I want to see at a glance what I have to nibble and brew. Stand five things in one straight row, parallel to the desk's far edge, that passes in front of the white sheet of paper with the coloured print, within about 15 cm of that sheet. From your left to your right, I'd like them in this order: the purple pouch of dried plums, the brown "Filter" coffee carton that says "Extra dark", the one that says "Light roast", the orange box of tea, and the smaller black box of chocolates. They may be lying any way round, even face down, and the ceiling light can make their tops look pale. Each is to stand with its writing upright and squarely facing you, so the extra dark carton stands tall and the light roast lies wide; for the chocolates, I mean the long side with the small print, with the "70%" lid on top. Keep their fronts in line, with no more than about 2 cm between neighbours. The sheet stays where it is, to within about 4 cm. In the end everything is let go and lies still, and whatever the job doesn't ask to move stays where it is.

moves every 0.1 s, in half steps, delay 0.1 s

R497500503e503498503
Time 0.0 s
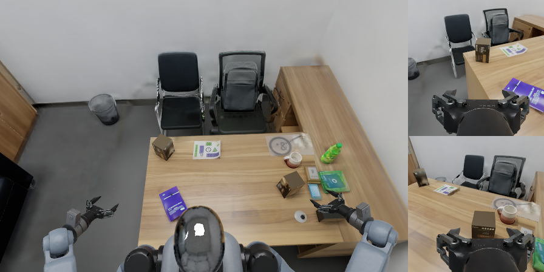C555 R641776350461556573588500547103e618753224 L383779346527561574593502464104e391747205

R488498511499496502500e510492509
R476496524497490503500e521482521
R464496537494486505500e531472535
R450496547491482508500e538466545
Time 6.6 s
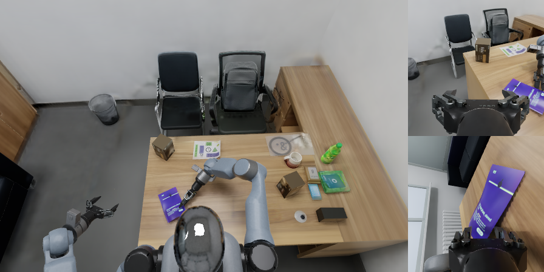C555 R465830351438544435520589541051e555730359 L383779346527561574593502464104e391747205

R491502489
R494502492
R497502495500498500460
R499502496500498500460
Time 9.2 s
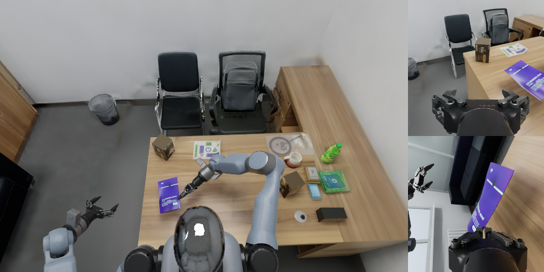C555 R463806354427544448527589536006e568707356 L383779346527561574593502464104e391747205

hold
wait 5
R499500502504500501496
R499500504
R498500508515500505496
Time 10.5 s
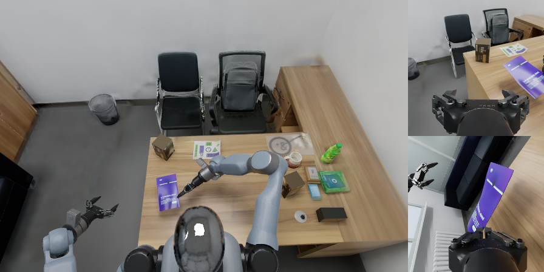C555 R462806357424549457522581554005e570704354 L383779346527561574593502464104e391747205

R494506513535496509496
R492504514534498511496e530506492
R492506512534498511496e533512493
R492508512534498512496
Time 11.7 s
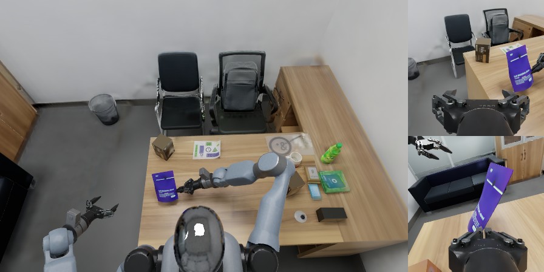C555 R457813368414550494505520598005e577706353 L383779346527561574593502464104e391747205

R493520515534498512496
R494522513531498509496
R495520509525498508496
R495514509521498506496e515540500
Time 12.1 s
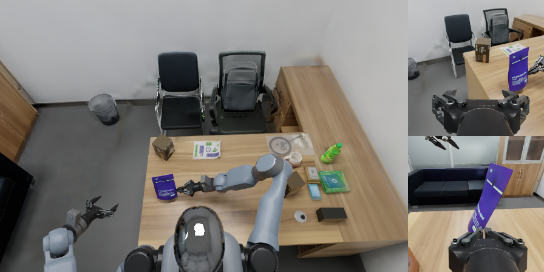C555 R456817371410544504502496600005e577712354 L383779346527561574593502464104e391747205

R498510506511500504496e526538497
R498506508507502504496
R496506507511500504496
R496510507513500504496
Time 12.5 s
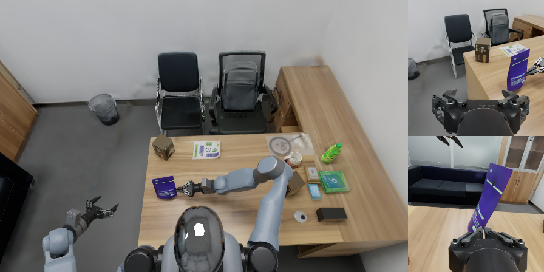C555 R456819373409541507502486599005e579718354 L383779346527561574593502464104e391747205

R496510505513498506496e516536496
R498508501507500504496e523536494
R500506506504502501496
R497502503506500502496
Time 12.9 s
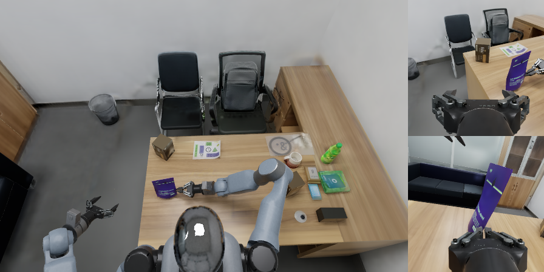C555 R455821373408538510502479598005e581722354 L383779346527561574593502464104e391747205

hold
Re509512497
Re509510497
hold
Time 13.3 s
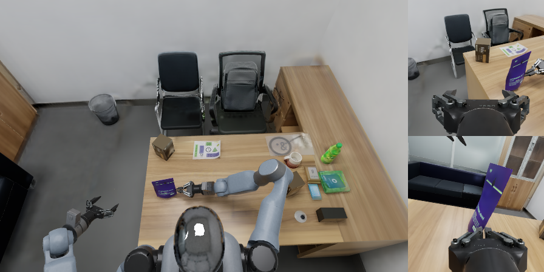C555 R455821374408538510502477597005e581724354 L383779346527561574593502464104e391747205

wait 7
R500504500
R500506500
R500514500498500501497
R499520498e507530498
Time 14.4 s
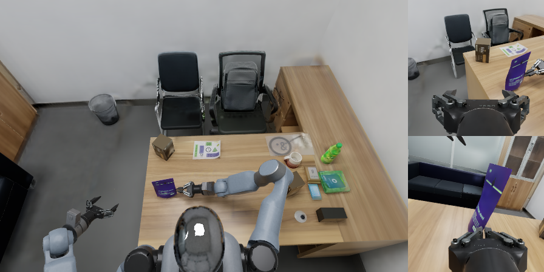C555 R455822374408537511502478597005e582725353 L383779346527561574593502464104e391747205

R499516498e509528497
R500510500
R499504502500500500540
R500502500500500500540
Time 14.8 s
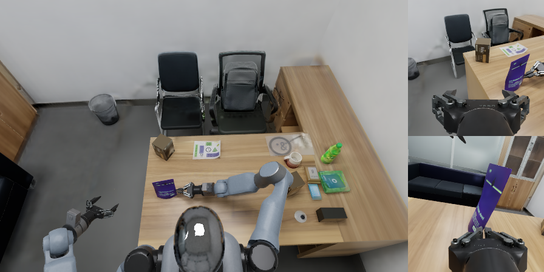C555 R455824374408537510502478598008e583729353 L383779346527561574593502464104e391747205

R499500498500500500540
R501502498498500499529
R499502496498498499517
R501502498500498500508
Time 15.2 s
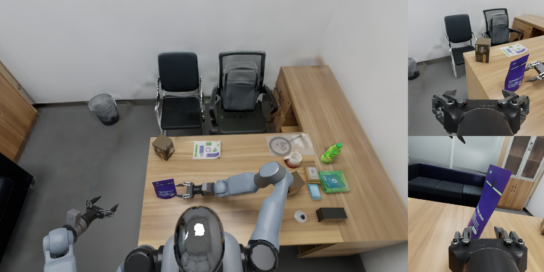C555 R455824374408537510502479598055e583729353 L383779346527561574593502464104e391747205

hold
hold
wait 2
R509498497
R518494497
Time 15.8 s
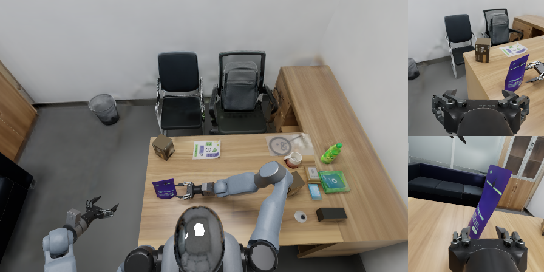C555 R455824374408537510502479598059e584729353 L383779346527561574593502464104e391747205

R537472497
R550454494
R541432496500500500540e562458467
R527420494500500500540e557456465
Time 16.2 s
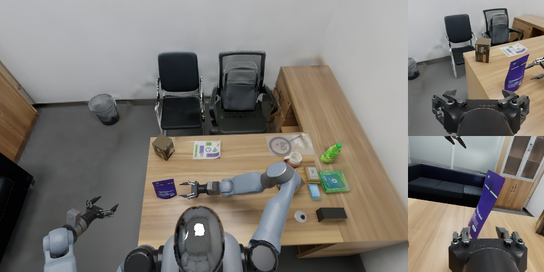C555 R463819373408537510502479598064e590724350 L383779346527561574593502464104e391747205

R511434497501500502534
R505462497501500502516
R503486497500500500506
R502494501
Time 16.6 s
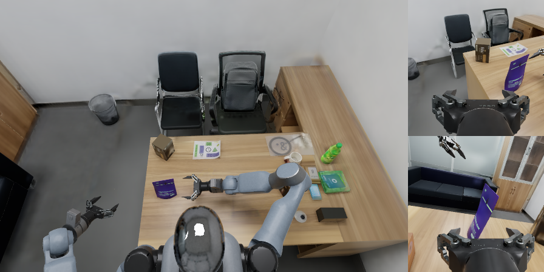C555 R466808372407536510502479598102e597718345 L383779346527561574593502464104e391747205

hold
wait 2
R501500498499500498500e500496500
R497502489499498491500e498488499
R496502474498496485500e496478499
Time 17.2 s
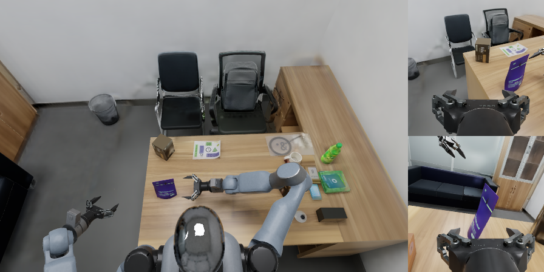C555 R466809372408539510502479598103e597717345 L383779346527561574593502464104e391747205

R494500458496494480500e494466500
R499504443494492473500e490458499
R508506431493490467500e490452497
R521506418495488463500e490448493
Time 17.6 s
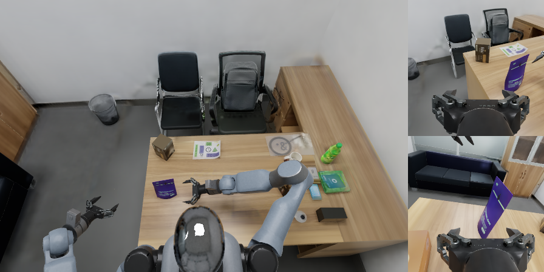C555 R467811364417555505495483598103e596710345 L383779346527561574593502464104e391747205

R533506412495486461500e490444491
R547508408493486460500e488444490
R558506411496488459500e489446488
R567504416498488460500e490450486
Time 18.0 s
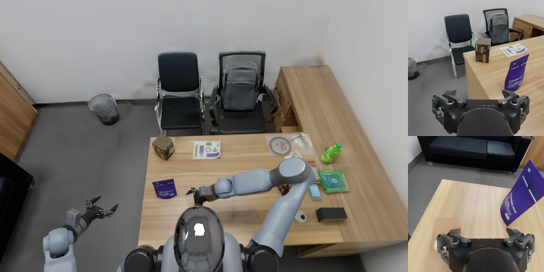C555 R476814347437577496483491598103e594699343 L383779346527561574593502464104e391747205

R568502422497490463500e491456487
R562500440499492470500e491464487
R549498454499492477500e495472490
R532498472500496485500e495484494
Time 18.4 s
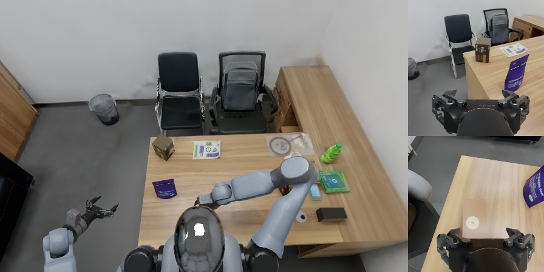C555 R490814333459591491476499597103e592691340 L383779346527561574593502464104e391747205

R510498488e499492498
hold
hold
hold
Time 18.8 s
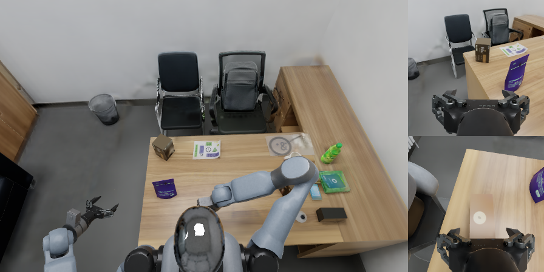C555 R492814331463592491475500597103e591690340 L383779346527561574593502464104e391747205

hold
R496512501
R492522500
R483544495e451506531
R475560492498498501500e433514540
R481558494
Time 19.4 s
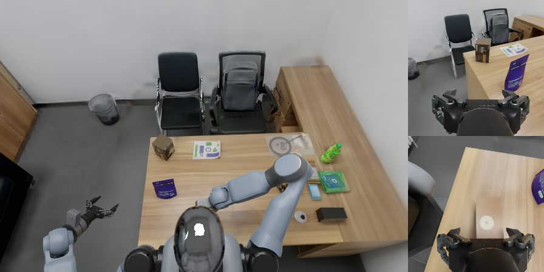C555 R489820330462592491474499597103e586691343 L383779346527561574593502464104e391747205

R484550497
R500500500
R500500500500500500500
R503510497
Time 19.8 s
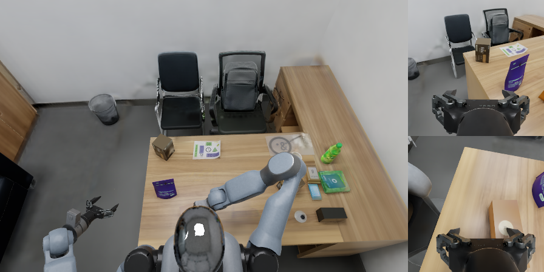C555 R487822331461592492474497596104e582692346 L383779346527561574593502464104e391747205

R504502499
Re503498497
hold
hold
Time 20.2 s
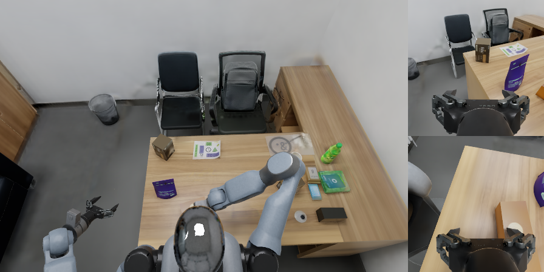C555 R487823331461592492474498596104e582692346 L383779346527561574593502464104e391747205

R506488500
R512476502
R517460528
R519452554498498499500e511444464
R508468571e494456477
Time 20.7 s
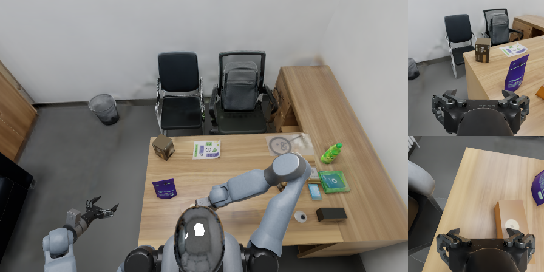C555 R490817333462592490473500596104e585688343 L383779346527561574593502464104e391747205

R502488568502498499500
R499498550
R497498543
R498500533500498500500
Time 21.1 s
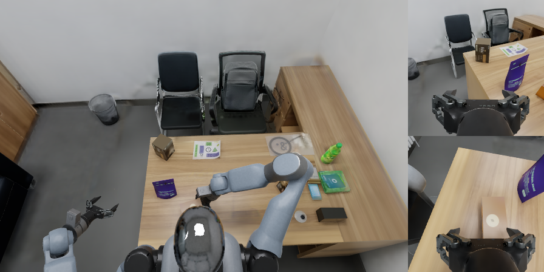C555 R491814344463592489472500596104e584683340 L383779346527561574593502464104e391747205

R499500525
R499500518
R498500514
R498502512
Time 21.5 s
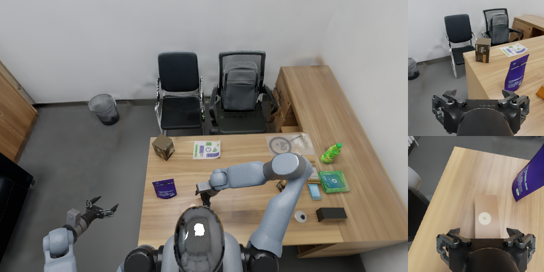C555 R491814349463592489471500596104e583683341 L383779346527561574593502464104e391747205

R498502512
R498500512
R498500512
R499500510
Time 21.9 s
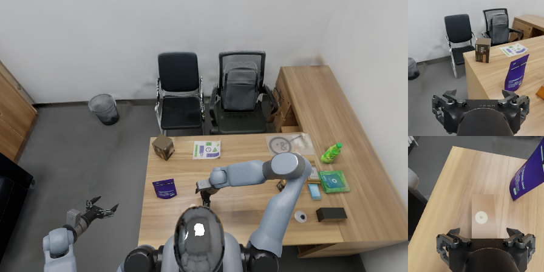C555 R491814351463592489471500596104e582683341 L383779346527561574593502464104e391747205

R499502504
hold
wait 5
R496512501500498500500
R490522499501496498500
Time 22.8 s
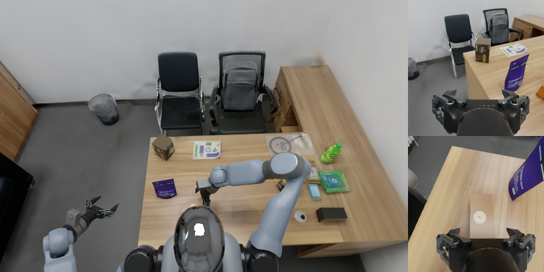C555 R490814352463592489470500596104e582684342 L383779346527561574593502464104e391747205

R483544495
R476558495
R480558492
R481548494
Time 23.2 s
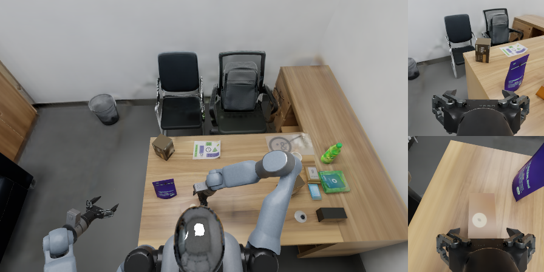C555 R487824351464592489469500595104e577689347 L383779346527561574593502464104e391747205

R489530496
R494516498e508528509
R498506501500500500460e513520504
R498502499499500502460
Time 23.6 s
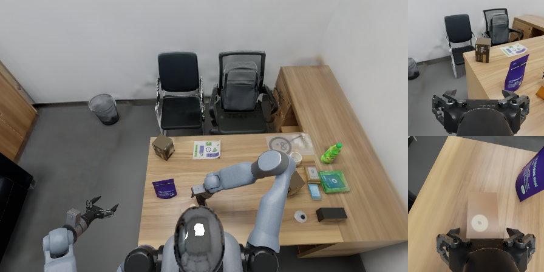C555 R485829351464593488469500595099e574695350 L383779346527561574593502464104e391747205

R500498500500500500460
R500498500500500500460
R500500500500500500460
R500500500500500500460
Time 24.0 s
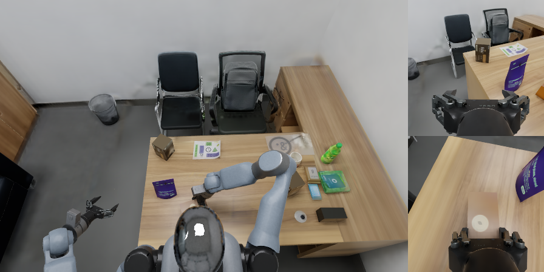C555 R484829351463592488469500595060e575696350 L383779346527561574593502464104e391747205

R500500500500500500460
R500500500500500500460
R500500500500500500460
R500494500
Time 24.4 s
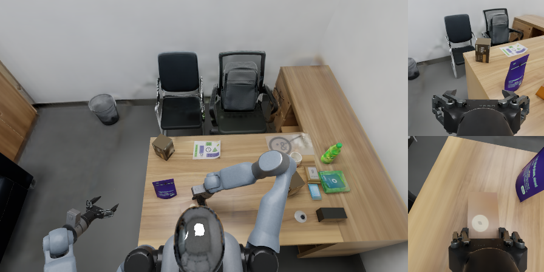C555 R484829351463592488469500595059e575695350 L383779346527561574593502464104e391747205

R500490500
R505466504502494501490
R508444507504490501490
R516436517508480500490
R526440518513470500490
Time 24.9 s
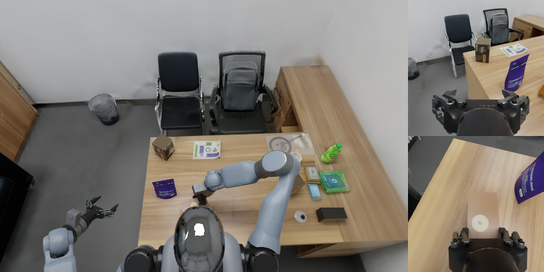C555 R486822351464593488463498593059e577691347 L383779346527561574593502464104e391747205

R518466516508482500490e518476481
R506488506e512498493
hold
hold
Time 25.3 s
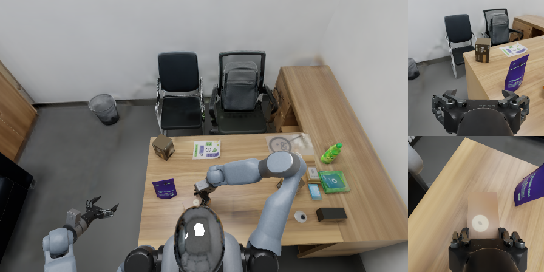C555 R489817353466593488453494588059e580685344 L383779346527561574593502464104e391747205

hold
R514484508506484500490
R530470518511470499490
R536466526513466500490
R538468526515466500490
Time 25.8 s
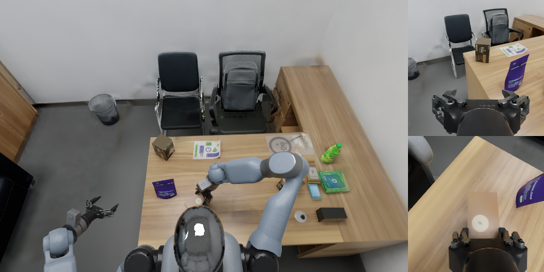C555 R493813355468594487440491580059e581682341 L383779346527561574593502464104e391747205

R539472524513466500490
R537474524513466500490
R538478526513466500490
R539478524511464499490
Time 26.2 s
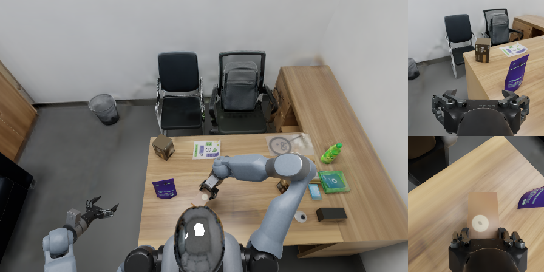C555 R501808360471595488421484560059e584678337 L383779346527561574593502464104e391747205

R538480526511464497490
R536480528513466498490
R536482526513466500490
R539486524511466499490
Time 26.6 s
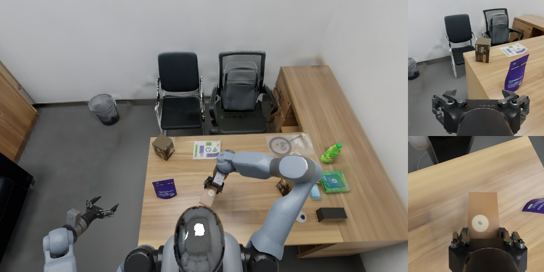C555 R509804364476596489408481534059e587676334 L383779346527561574593502464104e391747205

R538488526509466499490
R536486528509464499490
R536488528511466497490
R534490527511466497490
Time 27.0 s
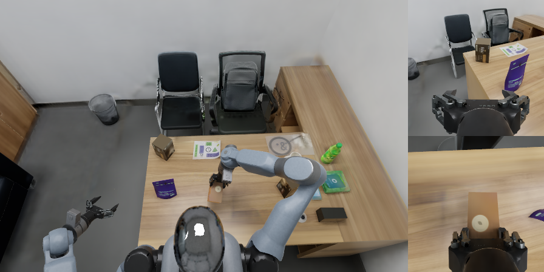C555 R518802369481598490402481507059e591677332 L383779346527561574593502464104e391747205

R532492524509464499490
R532494526509464499490e530526497
R534496527509464499490
R532498526507464498490
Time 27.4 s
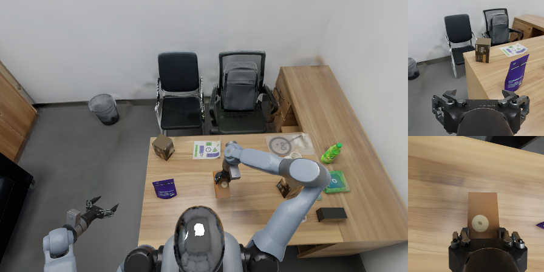C555 R525801375485599493404483479060e592677331 L383779346527561574593502464104e391747205

R543496530506464494490e331388486
R554496535507462490490e392440492
R556498542507462490490e445482502
R541502538504464493490
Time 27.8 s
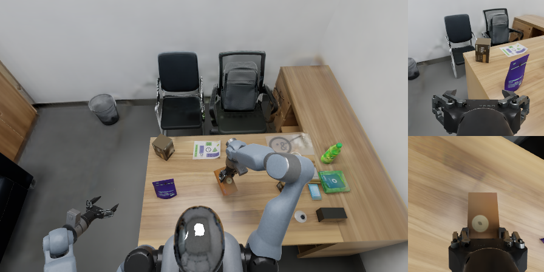C555 R532801380490599494413488452060e572664330 L383779346527561574593502464104e391747205

R534506538502464492490
R529508536500466492490e471512520
R527510542500466492490e453510523
R529510542499464489490
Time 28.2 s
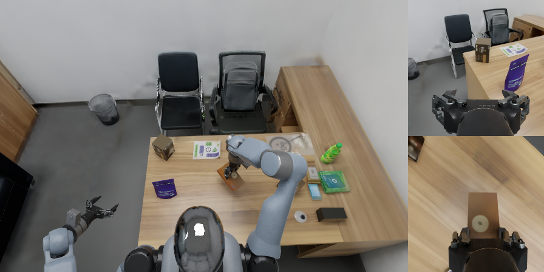C555 R539803388497600493429493430060e568666333 L383779346527561574593502464104e391747205

R529512542500466487490
R524514545500466487490
R522516544498466487490e453526530
R520518544496466486490e453530530
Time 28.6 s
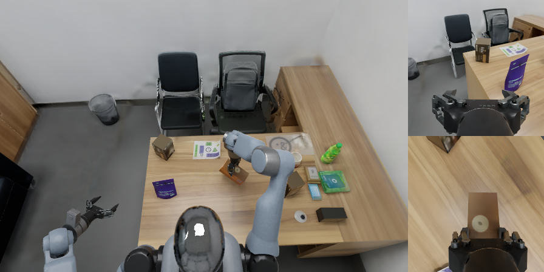C555 R545806396508599493450498414060e560670339 L383779346527561574593502464104e391747205

R520520546496466484490
R518522545498466485490
R516526545499466483490
R516528545497468482490e484548531
